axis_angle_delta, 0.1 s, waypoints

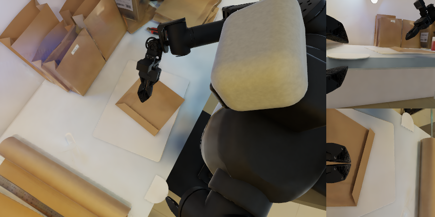R 374 -3 75, -12 70 -71, 98 18 0, 0. L 51 291 12, 95 -27 -13, -14 -1 -99, 47. Camera 137 197 949, 15 -24 -96, -84 -54 0

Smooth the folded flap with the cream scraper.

right position: -0.1 0.0 0.0; rotation: -0.45 0.50 -0.74 0.1
left position: 2.4 -0.1 0.0; rotation: 0.58 -0.67 0.46 0.3; gripper: 4.6
